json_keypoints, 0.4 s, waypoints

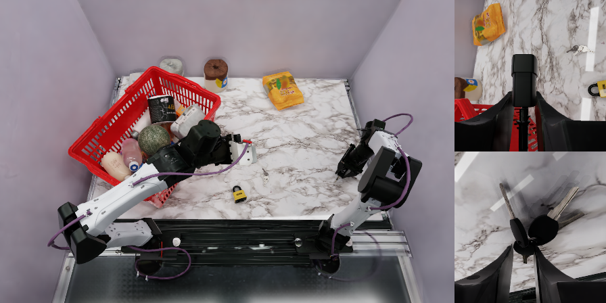R 262 -422 33, 6 0 -100, -62 -78 -3, 25. L 234 13 286, 43 -77 -46, -83 -14 -54, 24. Camera -151 56 973, 47 -2 -88, 0 -100 2
{"right": {"points": [254.6, -421.7, 152.7, 275.8, -404.4, 33.7, 247.5, -439.8, 32.1]}, "left": {"points": [181.5, 105.8, 341.3, 215.4, 10.1, 273.8, 251.7, 16.2, 297.5]}}

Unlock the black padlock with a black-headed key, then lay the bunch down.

{"right": {"points": [249.6, -425.2, 140.1, 254.1, -416.8, 20.1, 241.6, -432.4, 20.2]}, "left": {"points": [182.6, 108.7, 340.3, 222.0, 14.1, 277.1, 235.4, 11.9, 291.8]}}
